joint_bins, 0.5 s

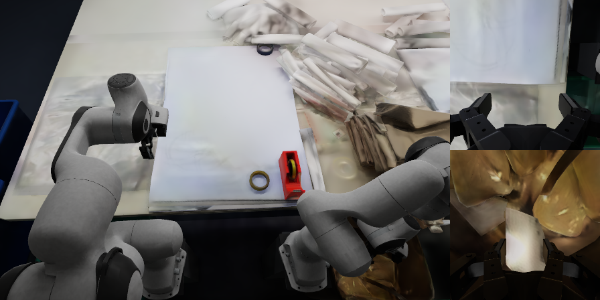R joints -66 45 -16 -150 -4 182 4, -25 -590 -145, -23 17 -96, -79 54 29, 46. L joints 0 -40 -1 -153 0 113 45, 334 278 301, 0 2 -100, -100 2 0, 85. Camera -148 31 1096, 49 -2 -87, -5 -100 -1

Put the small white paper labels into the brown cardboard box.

124 140 130 135 128 133 128 17 128 128 128 128 128 128 128 255
